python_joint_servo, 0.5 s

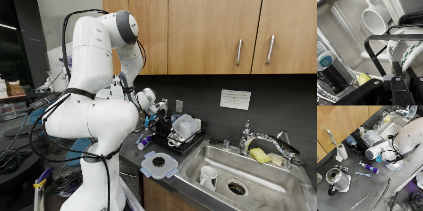R joints 56 17 -26 -134 -51 123 89, 465 91 278, 23 -73 -64, 41 67 -62, 8. Camera -97 -399 638, 65 72 -24, 74 -67 -1
arm.servo_j([0.984, 0.301, -0.448, -2.337, -0.894, 2.143, 1.547])
arm.gripper.move(0.008)

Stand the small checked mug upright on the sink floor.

arm.servo_j([1.020, 0.046, -0.445, -2.360, -0.903, 1.983, 1.486])
arm.gripper.move(0.000)
